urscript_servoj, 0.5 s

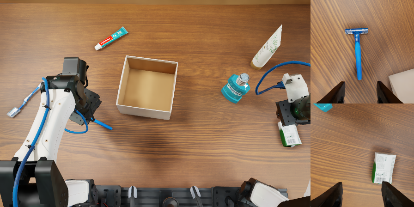R joints -21 76 67 -68 0 -35, 244 -347 183, 19 -8 -98, 22 -97 13, 42. L joints 0 86 60 -61 -1 -62, 259 253 109, 3 1 -100, 89 -45 3, 35. Camera 31 37 927, 30 0 -95, 1 -100 0
servoj([-0.3712, 1.3337, 1.1754, -1.1925, 0.0078, -0.6188]) # right
rq_move(145) # right
servoj([0.0029, 1.5079, 1.0450, -1.0730, -0.0197, -1.0789]) # left
rq_move(162) # left

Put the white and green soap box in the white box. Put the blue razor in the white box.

servoj([-0.5961, 1.4990, 1.0790, -1.0800, -0.0124, -0.7655]) # right
rq_move(33) # right
servoj([0.0159, 1.6284, 0.8434, -0.8268, -0.0058, -1.1008]) # left
rq_move(160) # left
